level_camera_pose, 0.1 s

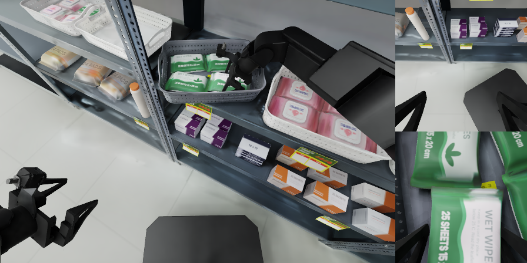R 98 447 453, -51 86 7, 18 2 98, 87. L -268 405 76, 33 71 62, 88 1 -48, 93. Base. Camera 466, 0 87 50, 100 0 0
R525612363449586507518502598087 L433601269533571562588501452093 B500500500

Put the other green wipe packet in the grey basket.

R525608362450586506519504598089 L433601269533571562588501452095
